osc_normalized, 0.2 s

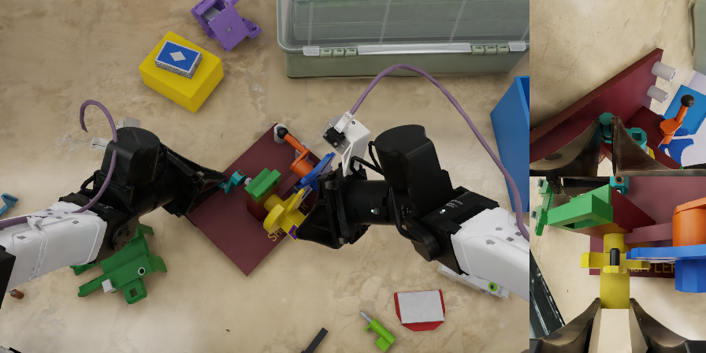R 237 -50 84, 22 80 -56, 59 -57 -57, 28. L 323 91 40, 58 -44 -69, 51 -46 73, 14. Camera 1 1 849, 38 1 -93, 0 -100 -1

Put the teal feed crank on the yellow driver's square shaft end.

[0.000, 0.000, 0.000, 0.000, 0.000, 0.000, 1.00, 0.000, 0.000, 0.000, -0.005, -0.001, 0.002, 1.00]
